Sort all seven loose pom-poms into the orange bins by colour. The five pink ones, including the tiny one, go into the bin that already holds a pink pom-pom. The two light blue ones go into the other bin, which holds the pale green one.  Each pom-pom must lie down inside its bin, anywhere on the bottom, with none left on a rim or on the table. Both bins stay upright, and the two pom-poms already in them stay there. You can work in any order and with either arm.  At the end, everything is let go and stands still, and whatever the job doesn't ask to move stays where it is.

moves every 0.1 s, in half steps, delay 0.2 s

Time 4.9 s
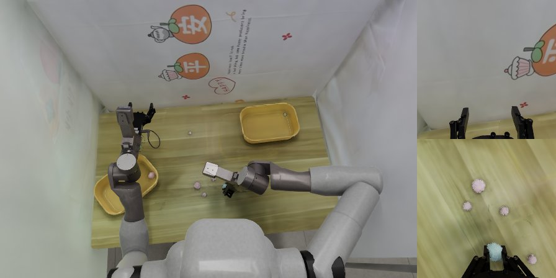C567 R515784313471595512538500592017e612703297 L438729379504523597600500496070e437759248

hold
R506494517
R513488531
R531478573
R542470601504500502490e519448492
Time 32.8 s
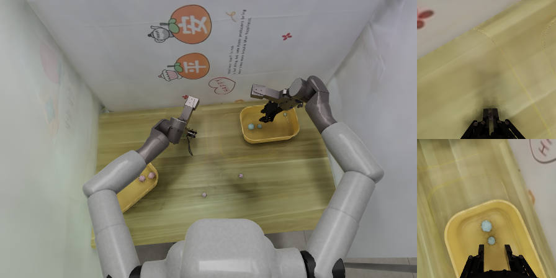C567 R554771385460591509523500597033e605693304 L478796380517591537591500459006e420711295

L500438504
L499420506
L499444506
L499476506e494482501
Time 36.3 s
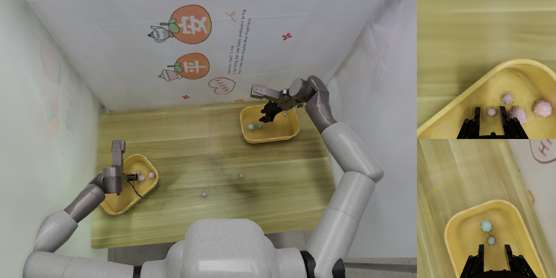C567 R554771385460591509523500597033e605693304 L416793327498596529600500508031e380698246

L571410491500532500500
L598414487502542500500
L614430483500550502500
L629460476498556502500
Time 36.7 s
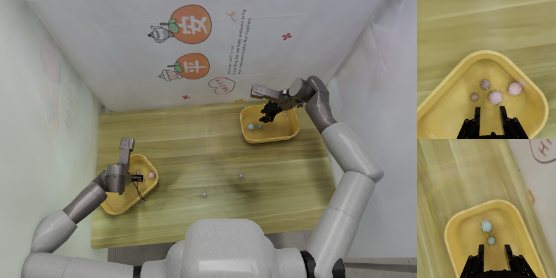C567 R554771385460591509523500597033e605693304 L427781324502596527600501491031e380696246

L631480479500556500500
L633502473498556502500
L634516469496556502500
L634526467496554502500
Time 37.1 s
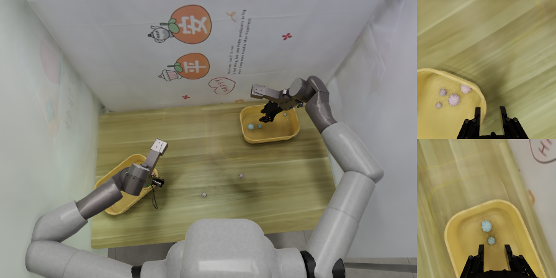C567 R554771385460591509523500597033e605693304 L452775319510597523589501455031e383697257

L632532467494548501500
L626536468496538502500
L619538471498528500500
L587532478498514500500
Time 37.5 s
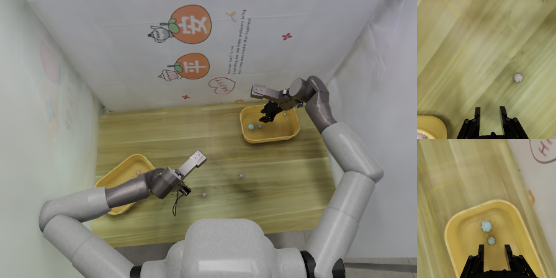C567 R554771385460591509523500597033e605693304 L478780313516597516568500427031e394703276

L554526485e548496545
L525514494e526486525
L506502501
hold
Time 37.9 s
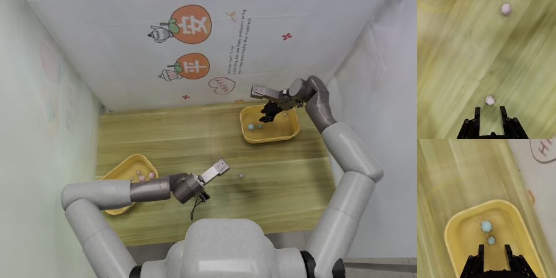C567 R554771385460591509523500597033e605693304 L494786309518598513561499421031e406706287

hold
hold
L500512500
L500522500
L500540496
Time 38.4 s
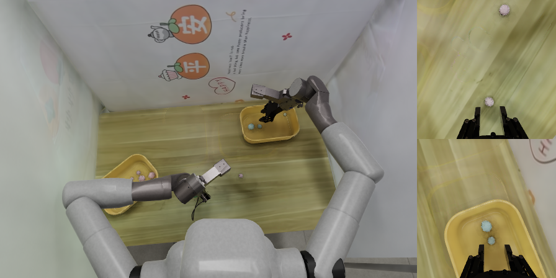C567 R554771385460591509523500597033e605693304 L494786309517598513561500421031e407706288

L500552498e508514501
L499546494e508504505
L496532496
L498514500500500500468
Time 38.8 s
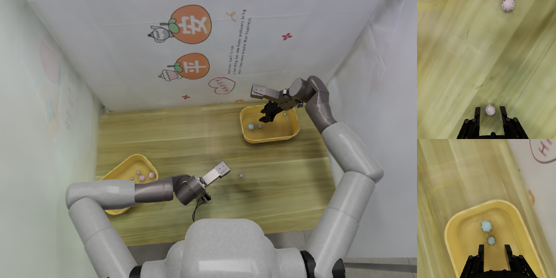C567 R554771385460591509523500597033e605693304 L494794309518598513561500421031e407708288

L500508498500500500468
L500504500500500500480
L500502500500500500492e504492504
L500502500500500500492e504492504
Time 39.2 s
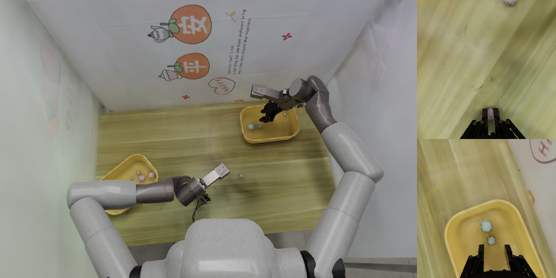C567 R554771385460591509523500597033e605693304 L494796309517598513561500421009e408709288

L500500500500502500492
L502482498
L500464500
L501438506
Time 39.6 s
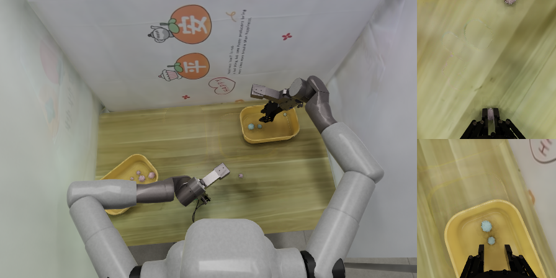C567 R554771385460591509523500597033e605693304 L494796308517598513561500421009e408707289

L501424506
L501448508
L501480508
hold
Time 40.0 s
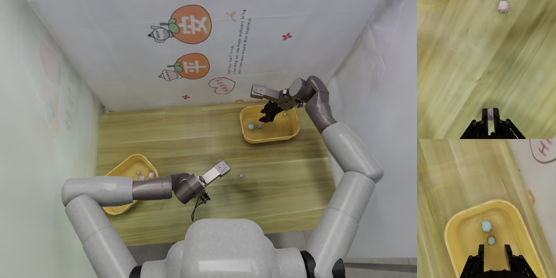C567 R554771385460591509523500597033e605693304 L494786308517598512561499421009e407702289

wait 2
L484496502
L468494503500504500492
L429488511500514498492
L402480515500522498492
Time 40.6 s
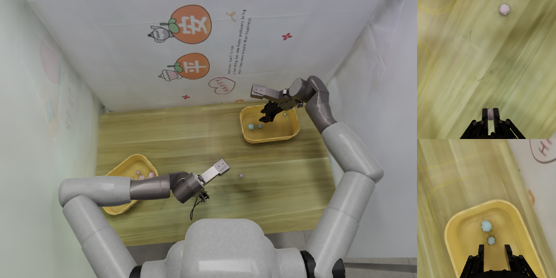C567 R554771385460591509523500597033e605693304 L492784309517598513560500420009e404700287

L380476516500524498492e415446403
L378474514500530496492e429414403
L362470517500540496492e436404393
L342466517500548498492e441418380
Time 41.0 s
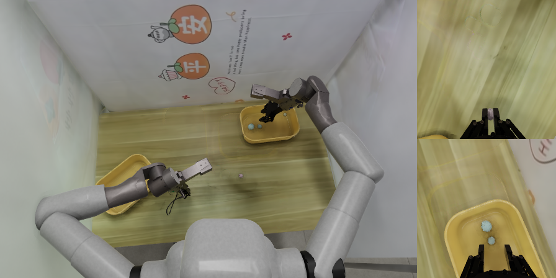C567 R554771385460591509523500597033e605693304 L476781312522597511547499411009e391696273

L322466515500554500492e448442372
L304466511498556502492e456466375
L300496507498554502492e470492399
L310528508498548502492e482508434
